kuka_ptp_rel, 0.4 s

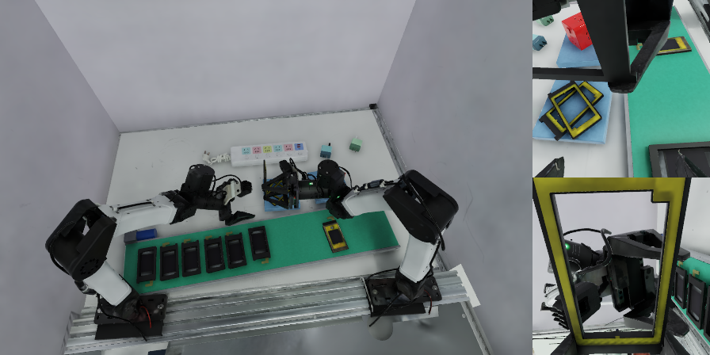R joints 40 105 45 55 -49 90, 265 -18 203, 3 100 -5, -7 -5 -100, 57. L joints -41 97 51 8 35 28, 265 44 143, 12 -85 -51, -99 -10 -7, 82. Camera -180 -6 967, 55 -1 -84, -6 -100 -3

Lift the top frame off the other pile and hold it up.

R: PTP_REL {A1 0.03, A2 -0.17, A3 -0.01, A4 -0.29, A5 0.22, A6 -0.20}
R: GRIP(41.5)
L: PTP_REL {A1 1.07, A2 0.63, A3 -1.17, A4 5.19, A5 1.94, A6 5.72}
L: GRIP(83.0)
